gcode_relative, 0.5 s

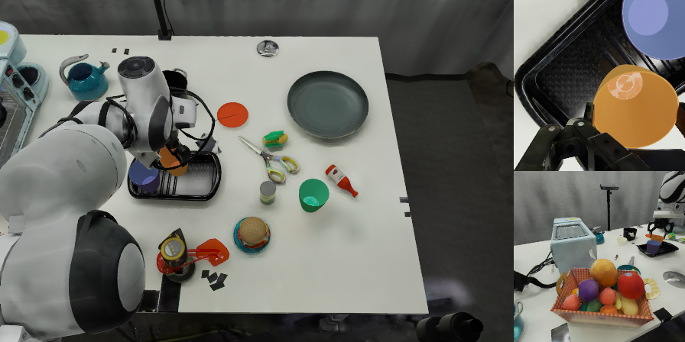R 671 -190 87, 0 -1 -100, 87 50 -1, 76. Camera 135 -248 974, 43 -14 -89, -31 -95 0

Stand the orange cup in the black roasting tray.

G91 G1 X-0.1 Y0.1 Z-0.4 A0.0 B0.0 C0.0 S36.5
